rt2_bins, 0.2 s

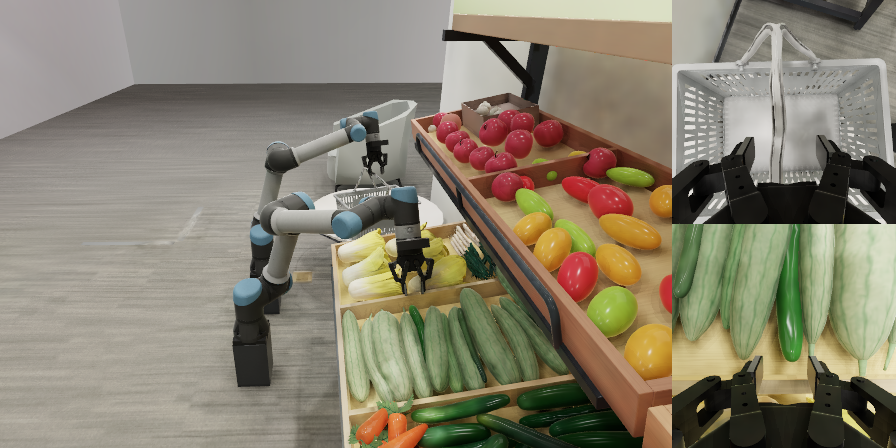R 574 -655 342, 10 -37 -92, -99 0 -10, 40. L 587 384 341, 11 -29 -95, -94 -34 0, 56. Camera 304 -1731 1091, 3 90 -44, 100 -4 0

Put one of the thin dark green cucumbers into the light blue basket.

0 128 126 125 128 128 128 133 129 128 125 128 128 128 87
